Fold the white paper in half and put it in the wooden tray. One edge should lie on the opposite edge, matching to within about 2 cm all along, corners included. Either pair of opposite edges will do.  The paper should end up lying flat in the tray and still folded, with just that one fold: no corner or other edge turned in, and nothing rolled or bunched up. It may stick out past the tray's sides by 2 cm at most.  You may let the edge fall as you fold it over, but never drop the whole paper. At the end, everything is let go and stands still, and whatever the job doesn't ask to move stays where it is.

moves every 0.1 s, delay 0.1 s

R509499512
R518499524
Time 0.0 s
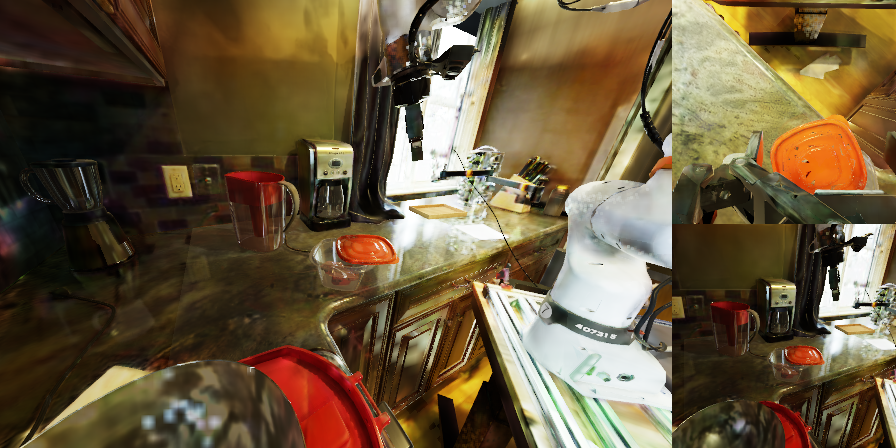C522 R549511373527596497469506405089e642445331

R523498531
R530498536
R533497537
R536496537
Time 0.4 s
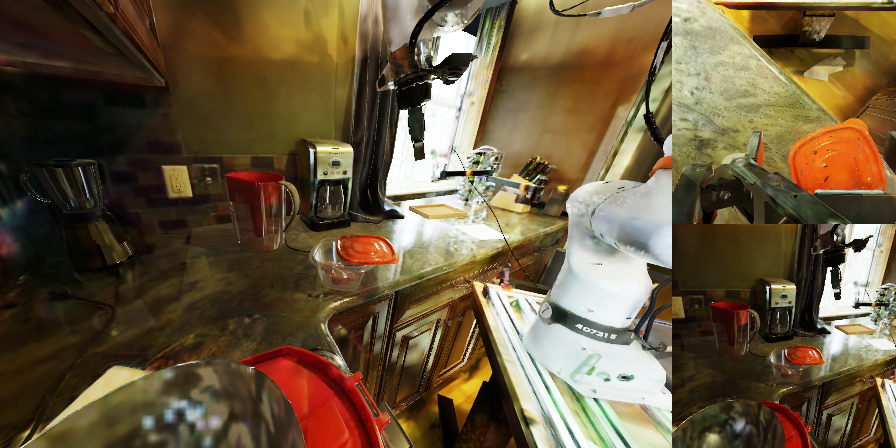C522 R554511382528596496468505405089e643445332

R530496529
R531496528
R532496529
R535497533
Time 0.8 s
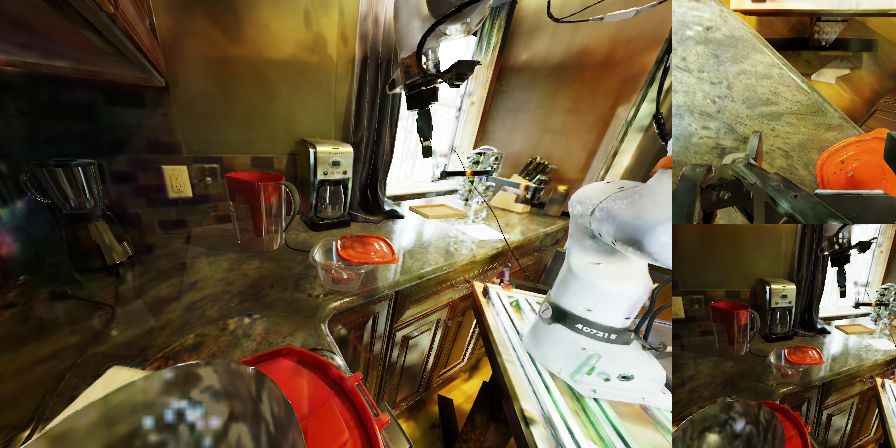C522 R563510391527596496468505405089e646445332

R530497528
R532498528
R533498529
R536497532
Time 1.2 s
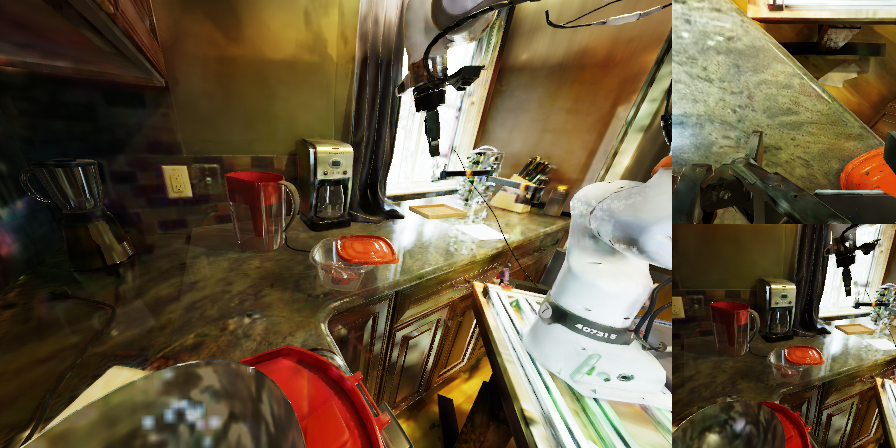C522 R571510400528596496468505405089e648446332

R530498526
R531498527
R533498528
R536498531
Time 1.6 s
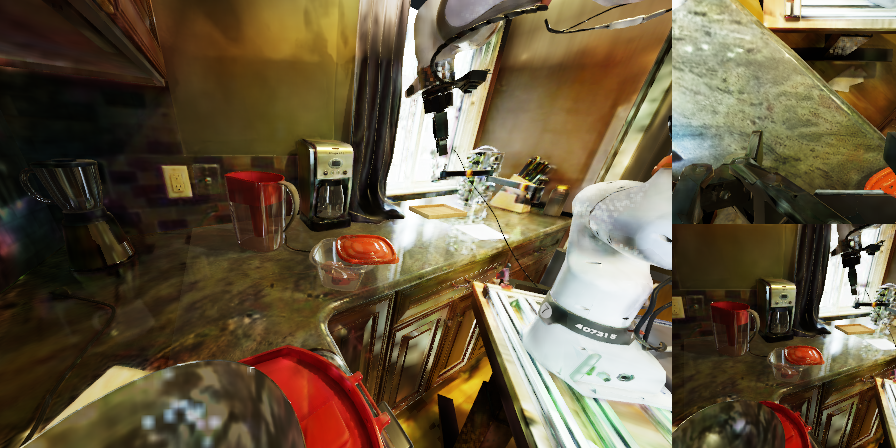C522 R580509409528596495468505405089e649446331

R530499526
R532499526501497502500
R533499527501495503500
R537499530502494503500
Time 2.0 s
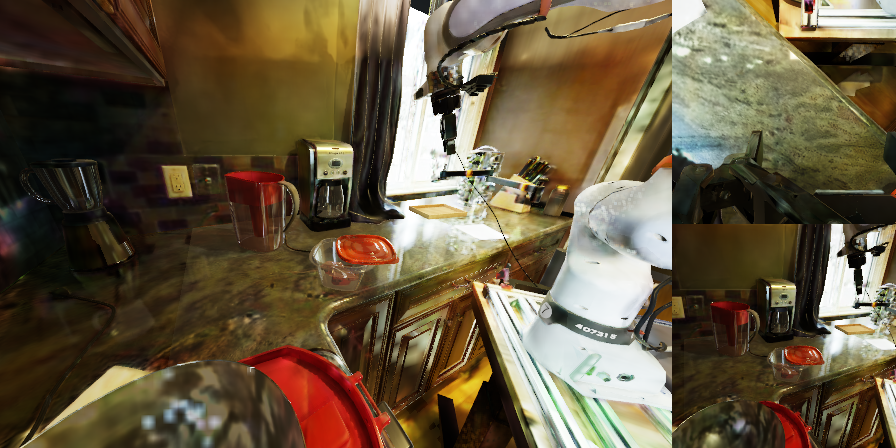C522 R589509416528596495468504405089e651446331

R532499524502495503500
R533500523501494503492
R535501524501493503492
R539501527501492504495
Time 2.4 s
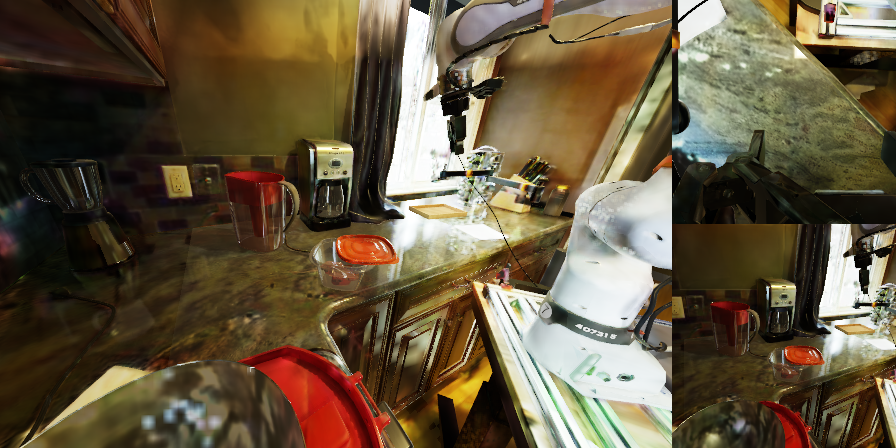C522 R599509424526596496472503404083e653447331

R532501522501493503500
R534502521501493504496
R535502522502493503500
R540503524502492504500
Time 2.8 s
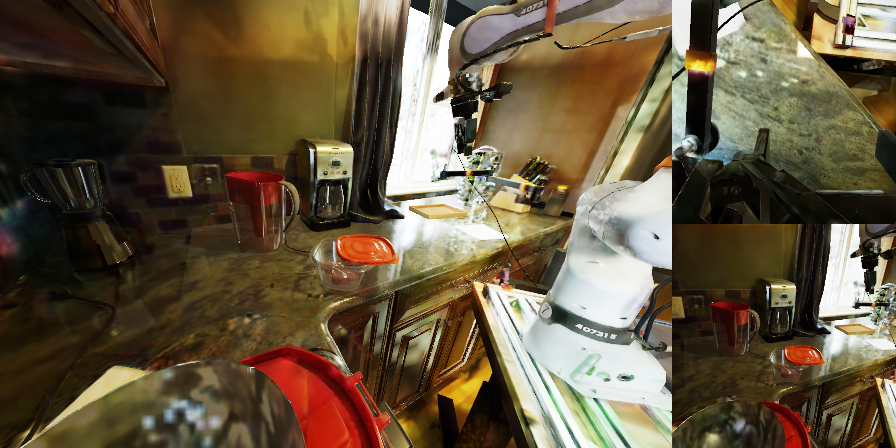C522 R609509431524597496477502403078e656447331

R533503520502494503500
R535504519501493503496
R536505520501493503495
R540506522501492503500
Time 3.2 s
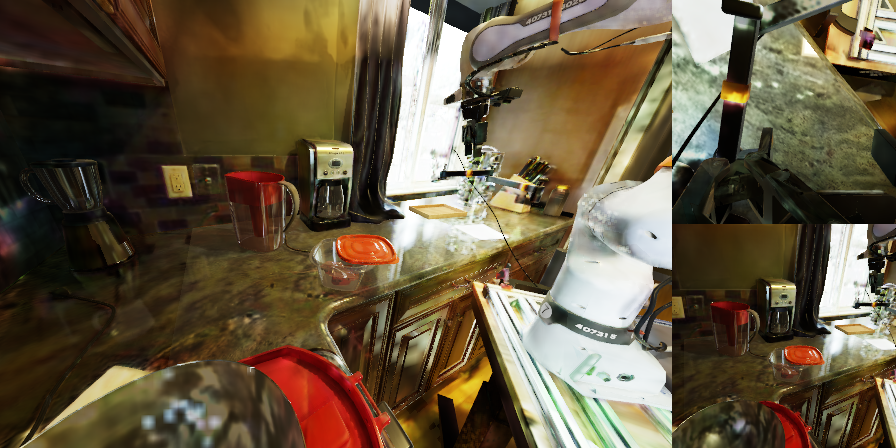C522 R620510437521598497482501402074e658448331

R534505518502493503500
R535506518502493503495
R537507518502493503495
R541509519501492504500
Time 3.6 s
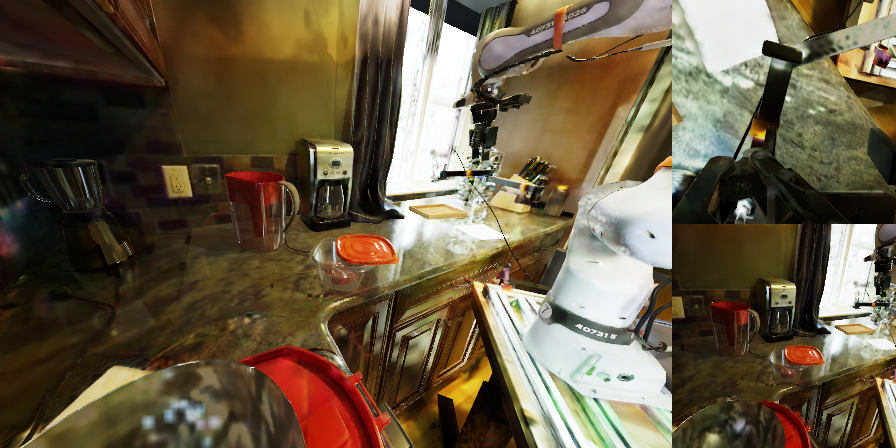C522 R630513442519598498487500401069e660449331

R534508516501493503500
R535510516501493503500
R536511516502493503500
R540514518502492503500
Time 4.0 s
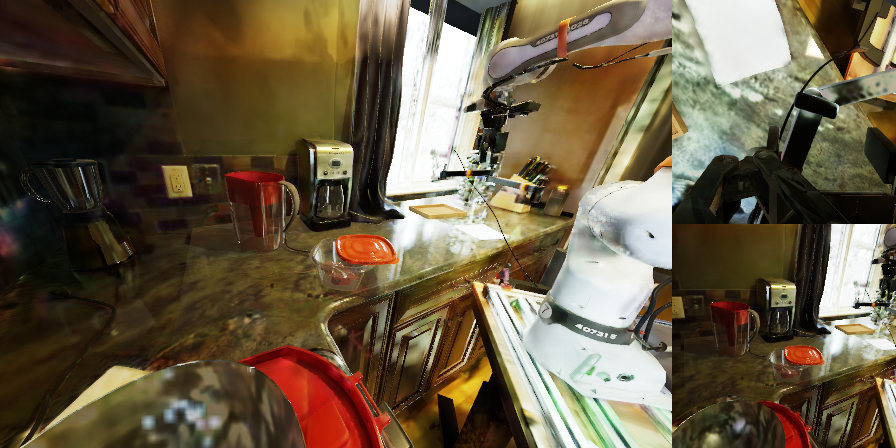C522 R641516447516599498492499400067e662449332

R533512514501494503500
R533516513501494502492
R534519514501493502492
R537523515501492502494
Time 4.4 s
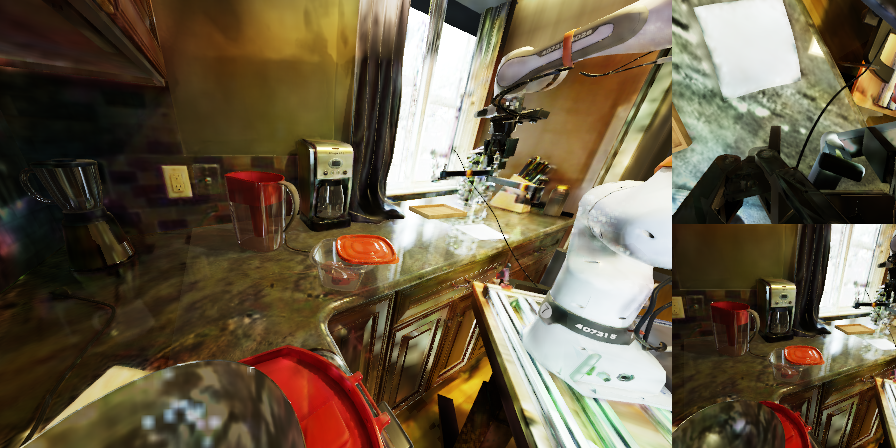C522 R652520450513599499497499400062e664450332

R530520513501493502500
R528523512501493502495
R527527512501493502500
R530532513501492502500
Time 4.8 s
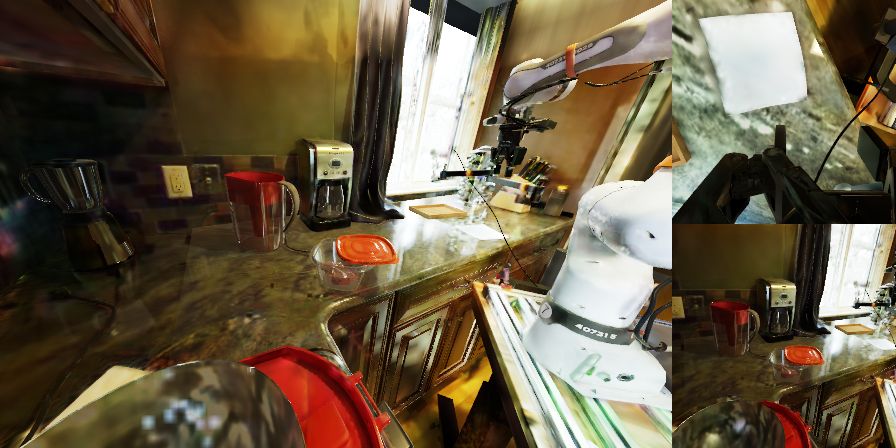C522 R662527452510600499502499400056e665451333

R525527511501493501500
R523530510501493501500
R521533510501493501500
R523538510501492502500
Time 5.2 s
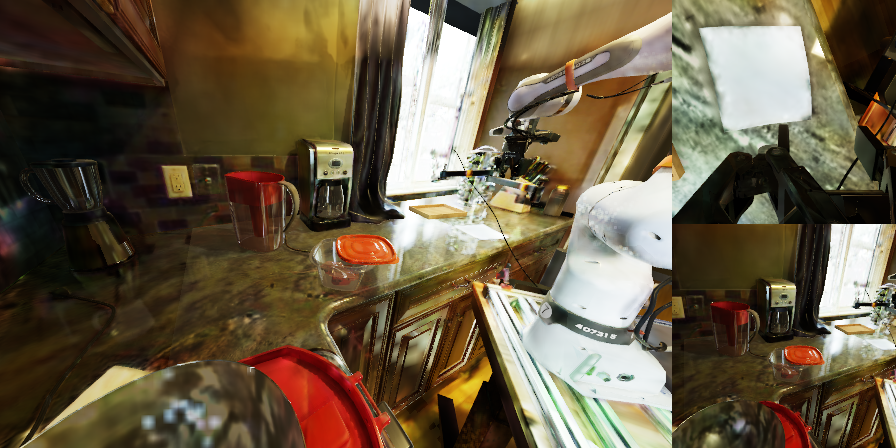C522 R669536454507600499508499400054e667451335

R519532508501493501500
R517534507501493501491
R515536507501493501491
R516542507501492502495
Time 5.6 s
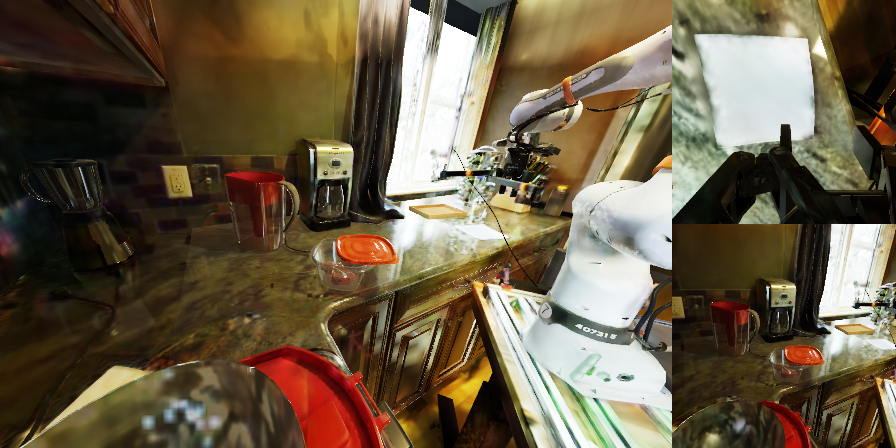C522 R675546455505600500513499401048e668452338

R513535506501493501500
R511537506501493501496
R509539506501493502500
R509543506501493502500
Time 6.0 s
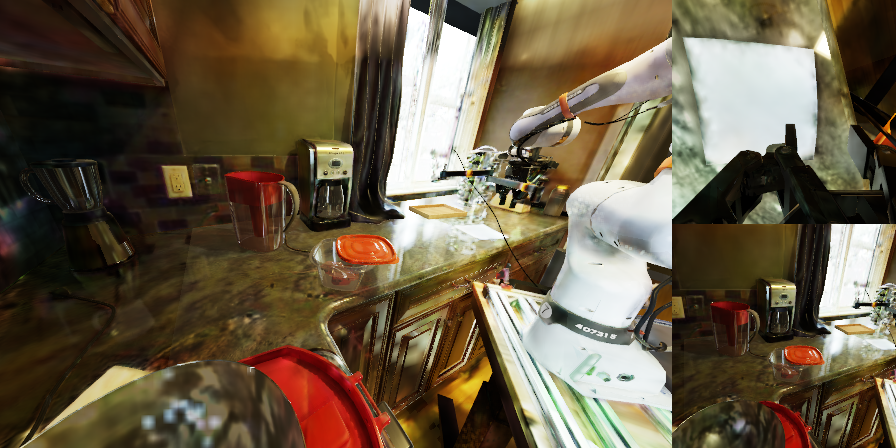C522 R679558456503600499518499402042e670453342

R507536505501493502500
R504533505501495501500
R501529506502496502500
R500526507502497502500
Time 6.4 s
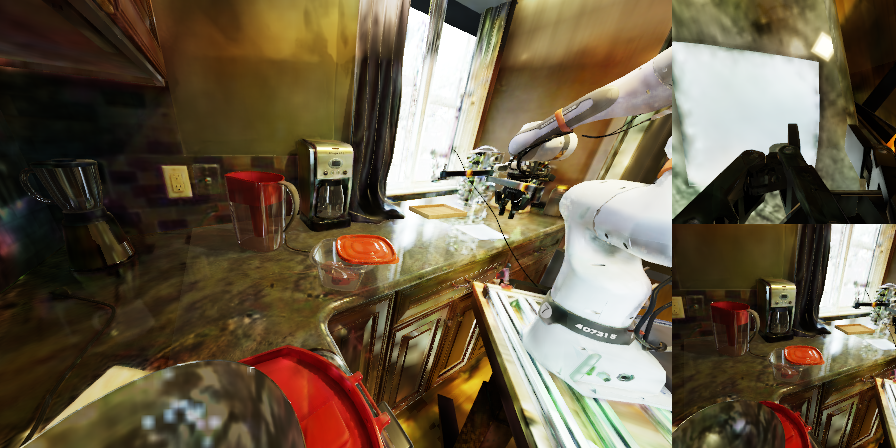C522 R681569455502600498523498403040e673455346

R499523506502497502500
R500520506502498502500
R499517506
R499515507
